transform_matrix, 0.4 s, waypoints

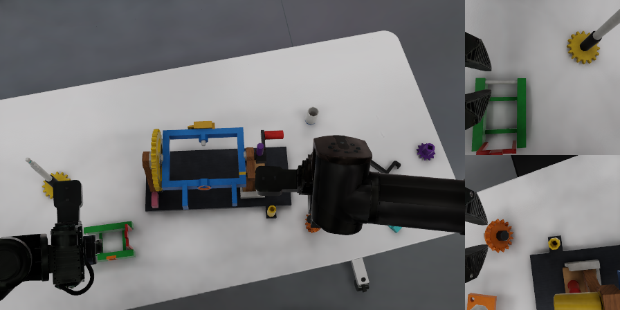R 373 -249 111, -1 -5 -100, 97 -25 0, 26. L 393 254 81, 27 15 -95, -5 -98 -17, 25. Camera 149 -28 1099, 36 -7 -93, -18 -98 0
right matrix: 0.247 0.969 -0.008 0.373 0.968 -0.247 -0.051 -0.249 -0.051 0.004 -0.999 0.111; gripper: 0.026
left matrix: 0.963 -0.046 0.267 0.393 -0.089 -0.984 0.152 0.254 0.256 -0.170 -0.952 0.081; gripper: 0.025

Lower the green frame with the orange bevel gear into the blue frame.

right matrix: 0.227 0.972 -0.061 0.379 0.933 -0.235 -0.274 -0.224 -0.280 0.005 -0.960 0.112
left matrix: 0.963 -0.049 0.265 0.393 -0.091 -0.984 0.150 0.254 0.254 -0.169 -0.952 0.081
